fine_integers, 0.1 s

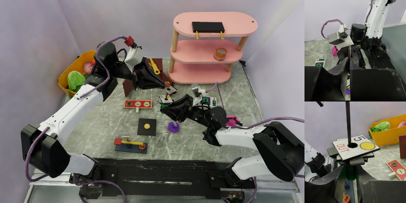R 224 0 245, 28 92 28, 93 -18 -33, 18. L 232 17 384, -23 -97 2, -97 23 -5, 3. Camera -144 44 846, 55 1 -83, 2 -100 1
22359,-21,24532,-12537,-6264,-12869,1755,23244,1720,38365,9930,-13217,10846,251

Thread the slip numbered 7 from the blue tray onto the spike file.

22136,16,24619,-12399,-6459,-12763,0,23741,1683,37981,10230,-13095,10936,0
